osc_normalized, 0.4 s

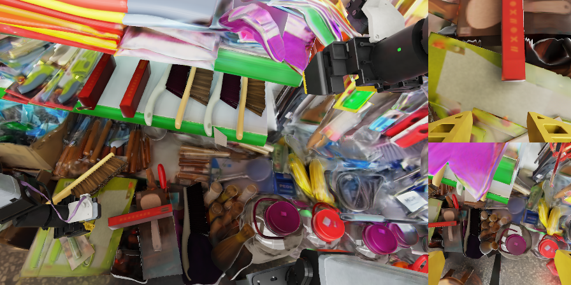R 270 -275 311, 48 1 -88, -2 -100 -3, 93. L 287 253 -200, 8 -54 -84, -100 -4 -7, 43. Camera 49 16 537, 51 -23 -83, -22 -97 13

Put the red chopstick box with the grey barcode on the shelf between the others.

[0.000, 0.000, 0.000, 0.000, 0.000, 0.000, -1.00, -0.003, 0.000, -0.001, -0.004, 0.005, 0.004, 0.05]
